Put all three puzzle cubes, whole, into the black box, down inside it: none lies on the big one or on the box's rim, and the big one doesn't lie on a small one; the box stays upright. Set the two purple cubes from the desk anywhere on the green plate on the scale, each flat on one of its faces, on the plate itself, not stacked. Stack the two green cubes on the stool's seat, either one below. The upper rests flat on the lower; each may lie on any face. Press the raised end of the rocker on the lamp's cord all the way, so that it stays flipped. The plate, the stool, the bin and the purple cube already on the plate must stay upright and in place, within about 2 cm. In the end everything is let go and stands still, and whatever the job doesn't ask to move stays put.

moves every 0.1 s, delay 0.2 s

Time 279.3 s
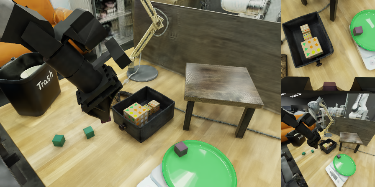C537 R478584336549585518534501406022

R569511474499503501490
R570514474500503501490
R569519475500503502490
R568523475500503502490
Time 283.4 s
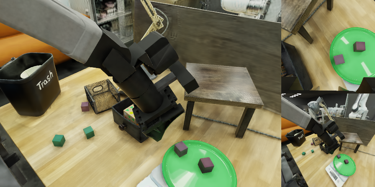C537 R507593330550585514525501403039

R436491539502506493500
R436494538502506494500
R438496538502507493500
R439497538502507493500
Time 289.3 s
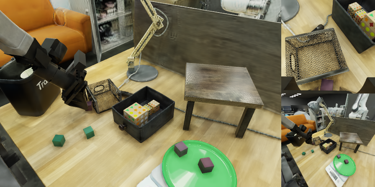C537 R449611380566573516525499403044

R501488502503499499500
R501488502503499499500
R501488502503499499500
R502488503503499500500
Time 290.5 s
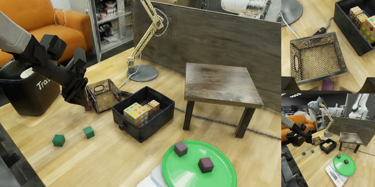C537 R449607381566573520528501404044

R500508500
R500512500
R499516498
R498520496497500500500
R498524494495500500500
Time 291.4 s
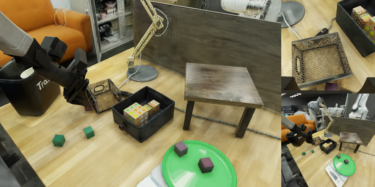C537 R450609383567571522528503404044

R498515494496500500500
R497515494496500500500
R497515494496500500500
R497515494495500500500
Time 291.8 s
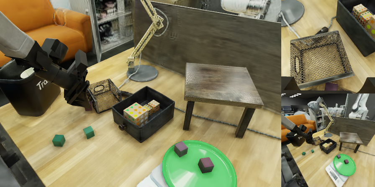C537 R450611383567571522528504404044

R497512494496500500500
R499506496
R501501498
hold
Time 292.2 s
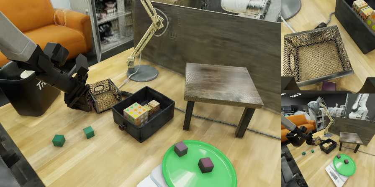C537 R450614381566572520528501404044

hold
hold
hold
R499501500500500500465
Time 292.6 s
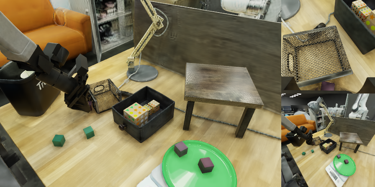C537 R450614381567572519527500404044

R499501500500500500465
R499501500500500500480
R499501501500500500488
R499500500500500500488
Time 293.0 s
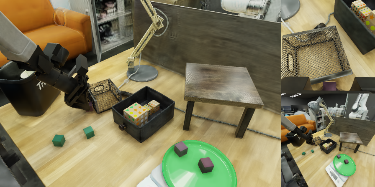C537 R450614381567572519527500404022

R499500501500500500488
R494490490498500501490
R490479479495500502490
R491461470497500502490
R497444474503500500490
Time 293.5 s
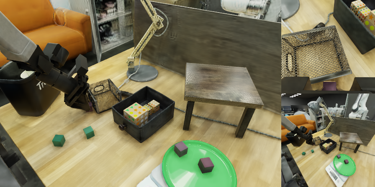C537 R449614379567573517527497404022

R515433476509501498490
R530432472510501498490
R546444460507501498490
R551456453504500499490
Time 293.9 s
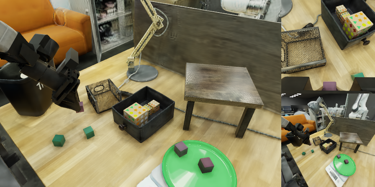C537 R446604369566574514528494404022

R552467451502498500490
R553471452502496500490
R555475454502495500490
R556478455502494499490
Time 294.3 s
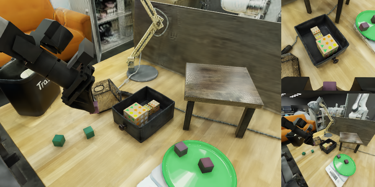C537 R466590350568572511519497402022

R558482458503493499490
R563482462503493498490
R569488466503493497490
R570495467503493497490
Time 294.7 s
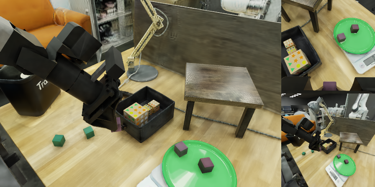C537 R484587331567574509516497401022

R568506469503493497490
R568512471503494497490
R560518481503494497490
R552522489502495497490
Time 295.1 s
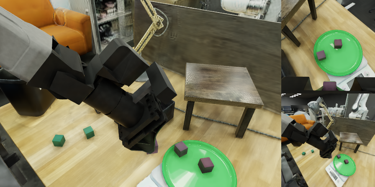C537 R506591316567574509515498401022

R538519499502495497490
R528515503503496497490
R522507504503497496490
R521501502503498495490
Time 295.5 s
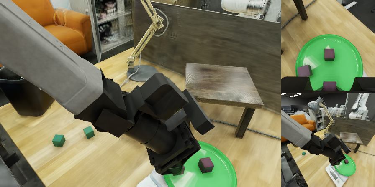C537 R518602311566574510517498402022

R518494501502499496490
R512494499502499498490
R510494499
R509494499
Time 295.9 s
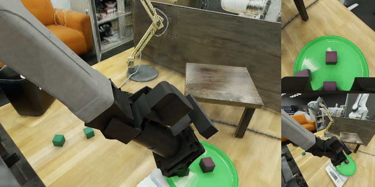C537 R522606313567573512519498402022

R509494498
R508494498
R507495499
R505495500
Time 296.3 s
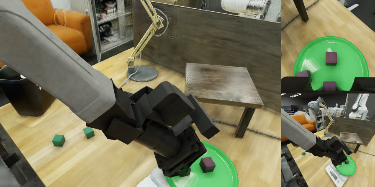C537 R523606313567573512520499402022

R504495501
R502497501
R501498500
hold
